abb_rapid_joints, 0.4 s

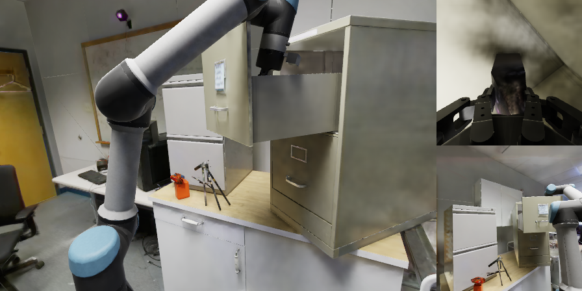R joints -233 -76 42 -43 -83 28, 418 -277 543, -4 25 -97, -99 -15 0, 34. Camera -245 -558 594, 81 54 -23, 54 -84 -5
MoveAbsJ [-232.5,-75.7,42.0,-43.2,-83.1,28.3], vmax, fine, tool0;
g_MoveTo 33.5;

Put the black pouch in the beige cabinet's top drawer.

MoveAbsJ [-232.5,-76.5,43.6,-44.3,-83.1,28.4], vmax, fine, tool0;
g_MoveTo 0.2;
